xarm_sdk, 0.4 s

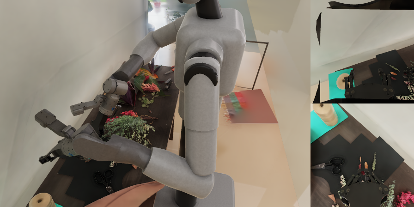R 416 147 119, 37 39 -84, 73 -69 1, 11. L 461 322 231, 77 -22 -60, -27 -96 1, 72. Camera -2 744 848, 18 -76 -62, -97 -23 0
right.set_servo_cartesian([416.2, 147.3, 118.9, 179.6, -32.4, 46.7])
right.set_gripper_position(128)
left.set_servo_cartesian([461.3, 322.3, 230.5, 179.1, -52.9, -14.7])
left.set_gripper_position(850)

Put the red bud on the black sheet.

right.set_servo_cartesian([410.1, 182.3, 76.0, 180.1, -32.6, 47.2])
right.set_gripper_position(80)
